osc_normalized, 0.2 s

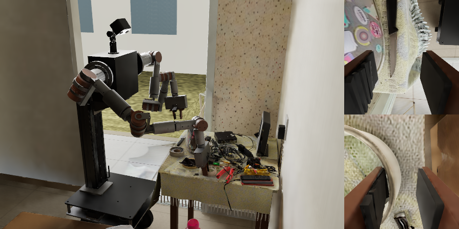R 620 -271 30, 20 0 -98, -2 -100 0, 24. L 317 163 147, 18 -10 -98, -98 0 -18, 36. Camera 933 -1683 876, -32 88 -34, 94 34 0

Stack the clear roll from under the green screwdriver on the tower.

[0.013, -0.014, -0.003, 0.000, 0.000, 0.005, 1.00, 0.000, 0.000, 0.000, 0.000, 0.000, 0.000, 0.02]
